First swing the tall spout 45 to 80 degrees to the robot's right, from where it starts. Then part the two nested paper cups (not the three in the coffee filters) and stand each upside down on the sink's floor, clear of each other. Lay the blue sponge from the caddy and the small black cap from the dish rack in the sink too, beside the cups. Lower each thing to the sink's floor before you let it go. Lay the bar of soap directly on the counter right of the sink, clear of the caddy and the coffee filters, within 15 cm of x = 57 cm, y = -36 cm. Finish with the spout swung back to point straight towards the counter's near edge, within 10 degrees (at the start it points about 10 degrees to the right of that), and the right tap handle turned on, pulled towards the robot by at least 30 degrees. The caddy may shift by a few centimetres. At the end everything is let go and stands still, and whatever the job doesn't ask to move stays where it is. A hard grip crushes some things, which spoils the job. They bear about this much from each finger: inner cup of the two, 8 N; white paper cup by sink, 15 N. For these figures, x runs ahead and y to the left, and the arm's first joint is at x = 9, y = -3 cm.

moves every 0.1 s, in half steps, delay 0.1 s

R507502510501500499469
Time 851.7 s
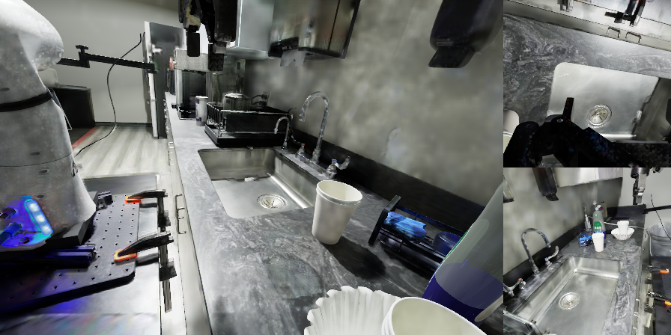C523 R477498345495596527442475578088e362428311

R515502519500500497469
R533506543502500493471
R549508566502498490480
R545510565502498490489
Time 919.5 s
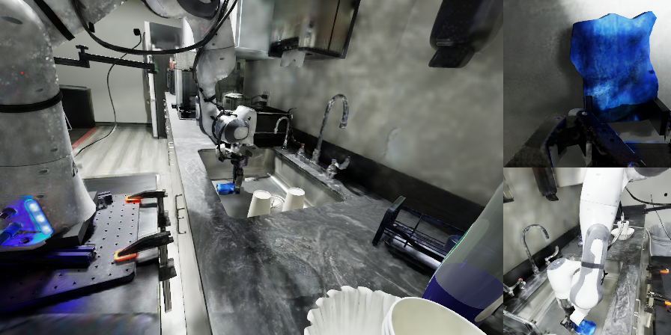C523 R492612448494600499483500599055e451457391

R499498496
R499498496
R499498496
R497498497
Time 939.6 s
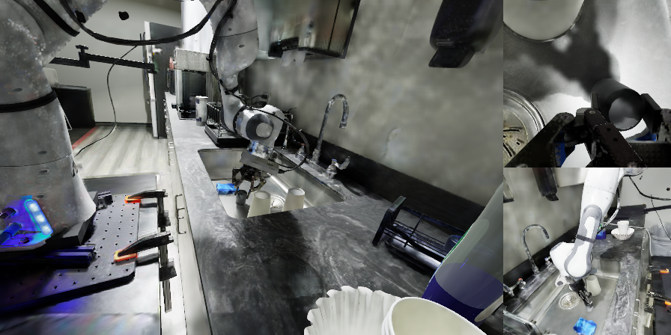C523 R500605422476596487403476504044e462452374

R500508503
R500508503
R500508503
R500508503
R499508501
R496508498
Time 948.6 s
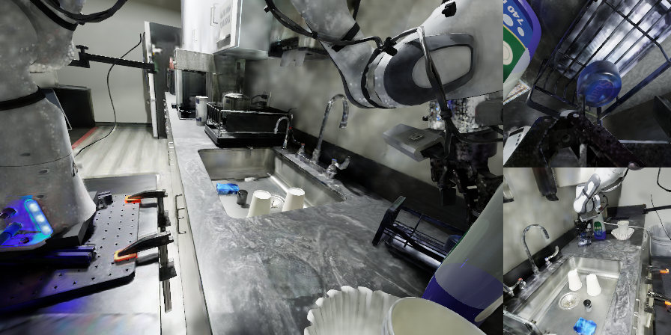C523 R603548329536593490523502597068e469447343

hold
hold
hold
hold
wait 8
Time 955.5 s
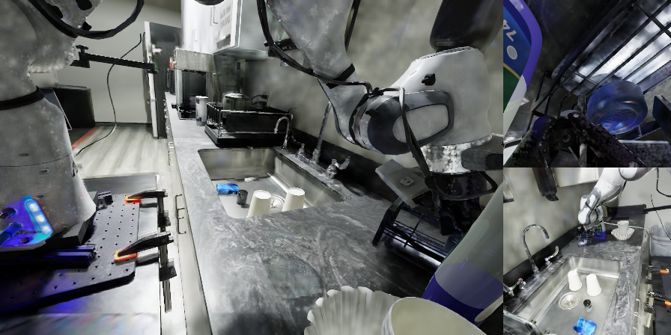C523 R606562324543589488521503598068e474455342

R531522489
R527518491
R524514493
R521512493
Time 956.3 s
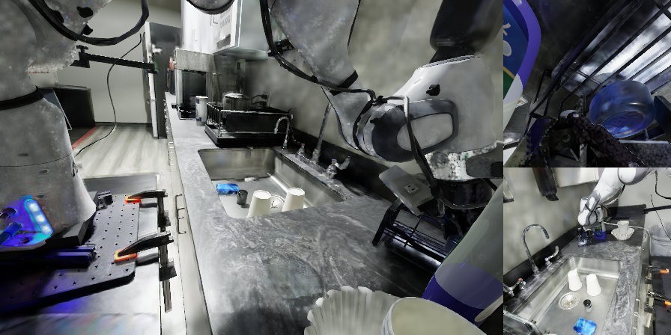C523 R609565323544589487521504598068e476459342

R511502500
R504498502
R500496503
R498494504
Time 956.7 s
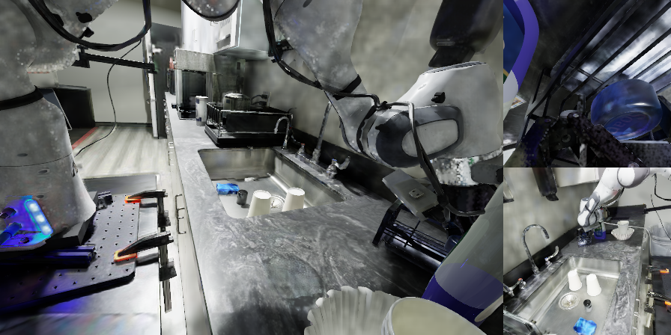C523 R610566322544589488521503598068e477461341

R497496503
R497496503
R496496501
R496496501
R496498501
R496498501
R496498501
R496498501
R496498501
R496498501
R496498501
R496498501
R496498501
R497500500500500500460
R497500500500500500460
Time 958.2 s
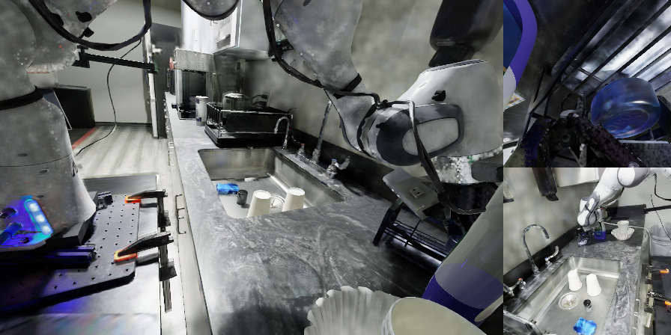C523 R611565322544589488521503598067e477461341

R497502500499500501460
R499502499499500501460
R499502499499500501460
R499502499499500501460
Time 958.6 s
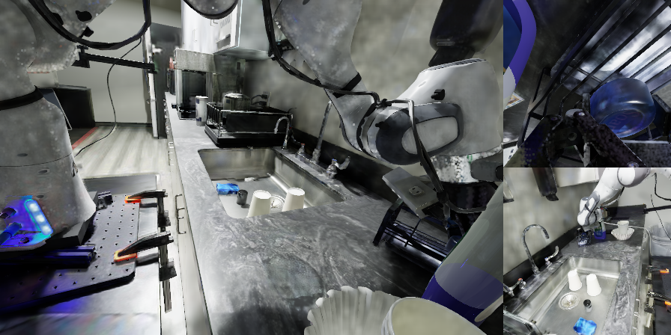C523 R610565323544589488521503598060e477460341

R499502496
R499502496
R499502496
R499502496
R500502497
R500502497
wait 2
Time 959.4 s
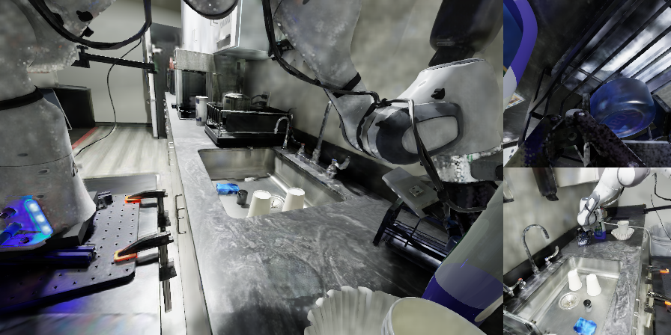C523 R610565323543589488521504598060e477460341

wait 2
R497496500
R493490501
R481472509
R470452515
R457424530
R448400541
R432386556
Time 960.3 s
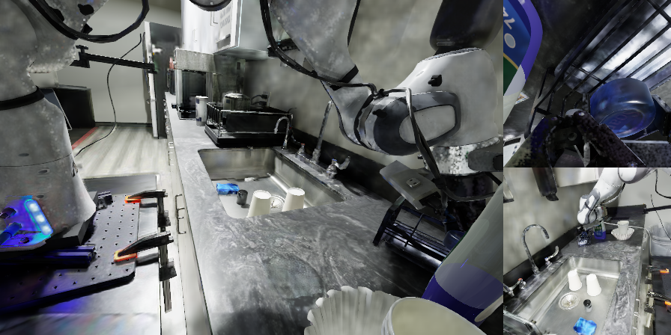C523 R607561324543589487520504598060e474455343

R421382565
R407402562
R398424553
R397444543
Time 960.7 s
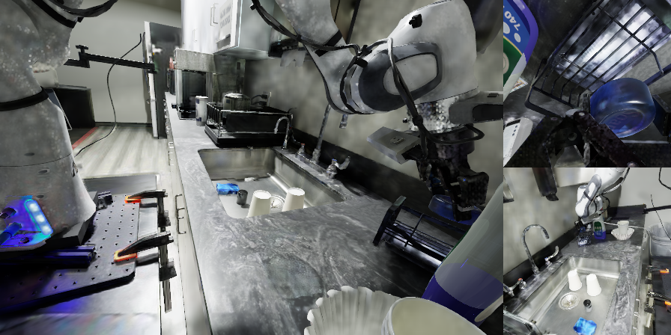C523 R599546332543590487519505598060e465442347

R396460533
R397470529502502493490
R399474527503502492490
R426476524503502489490
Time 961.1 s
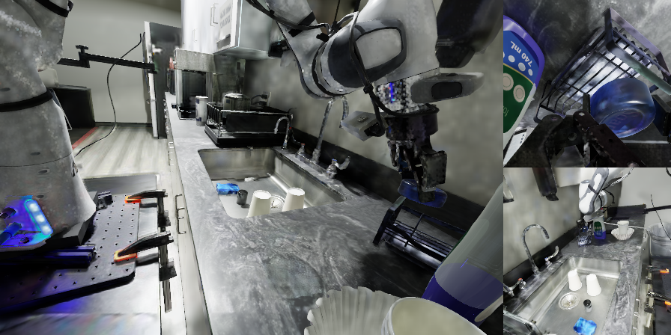C523 R584542337540591487520506598060e455432349

R427480520503502489490
R426482512503502489490
R421486509503500489490
R417494500503500489490
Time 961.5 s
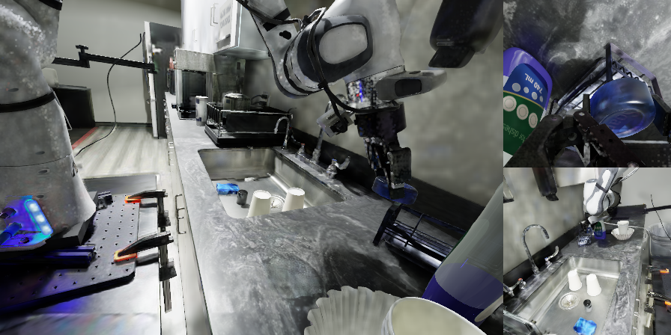C523 R571543337539591486520506598060e447426349

R418498490506500489490
R423502483506500489490
R428506474506500489490
R436508470505500487490
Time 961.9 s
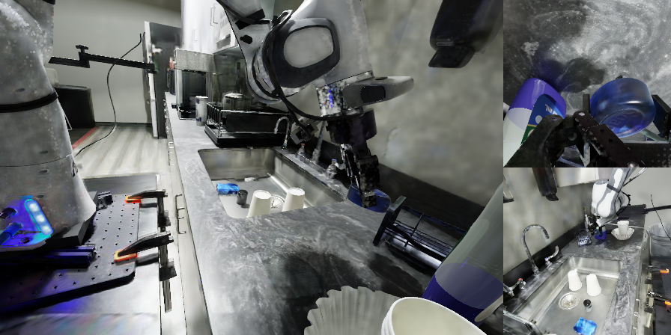C523 R557547333539591485520507598060e441422347

R440512469505500487490
R462502484506500486490
R469510485506498486490
R475518485506498486490
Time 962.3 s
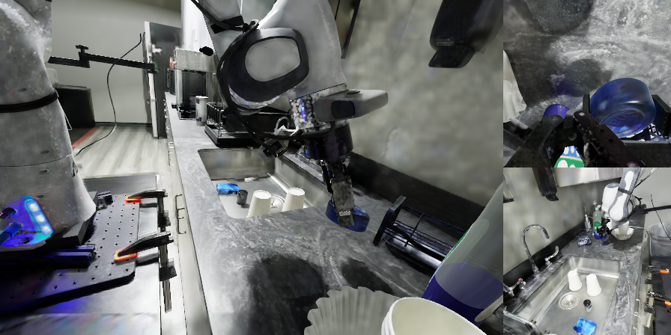C523 R545554326539591485521507598060e439421344

R475526477505498487490
R485542476503496489490
R499548479502496487490
R510550485500494489490
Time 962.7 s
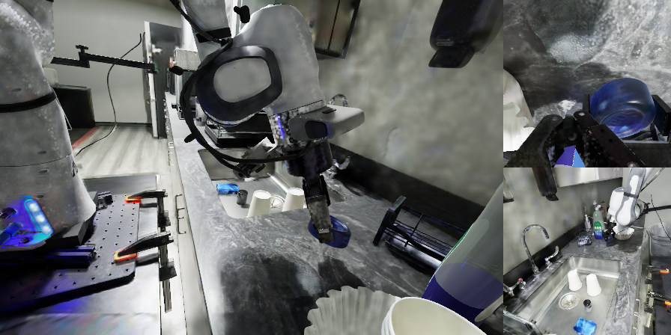C523 R538560322539591486523505597060e440422343

R520540492500494489490
R526532498500494489490
R530524502500496489490
R532518505502496487490
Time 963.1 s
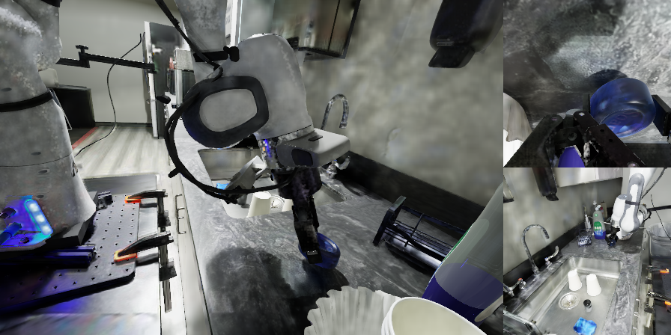C523 R535568320539591486522505597060e447425343

R537512506502496487490
R538510505502496487490
R540506504503498489490
R541506505503498489490
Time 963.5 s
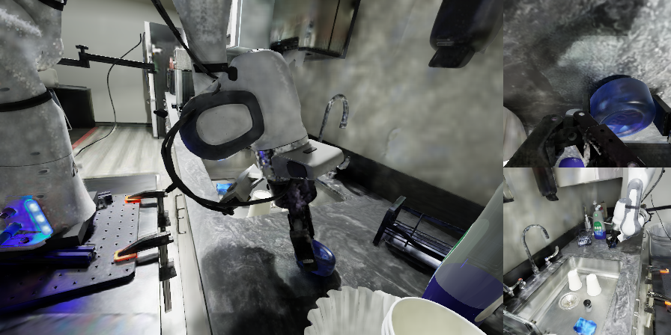C523 R534573320539591486521506598060e450428344

R541506505505498487490
R537506506503498489490
R535506508503498489490
R532504508503498492490
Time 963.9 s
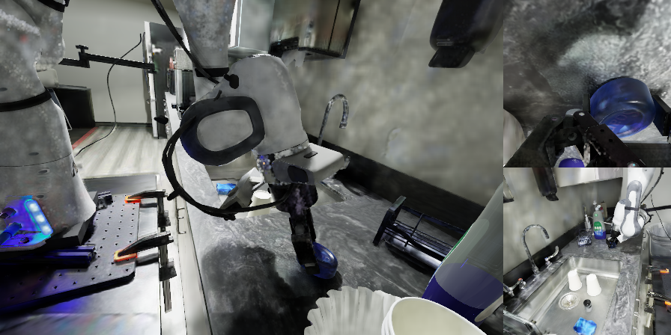C523 R536573319540590486521505598060e452429343

R531504509503498492490
R530504508503498492490
R530504508503498492490
R525504506502500493490
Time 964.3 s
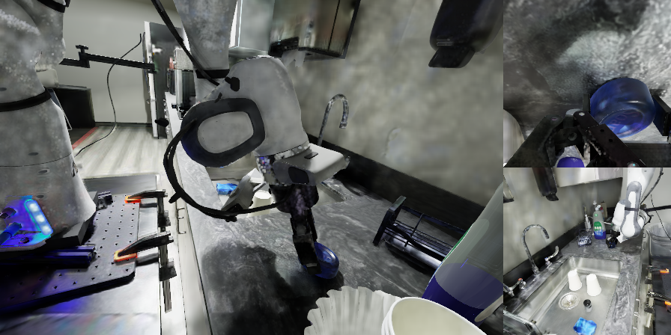C523 R537573320542590487520505598060e453430343

R518504505
R510504504
R503502503
R497502503
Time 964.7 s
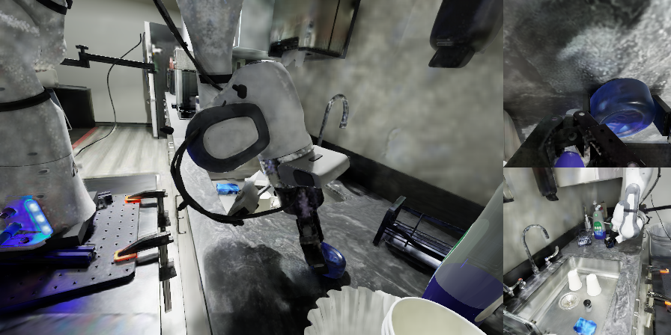C523 R540574320544589487521504598059e454431343

R497502503
R494506503
R494508503
R494508503
R494508503
R494508503
R494508503
R494508503
R494508503
R494508503
R494508503
R496508501500500503521
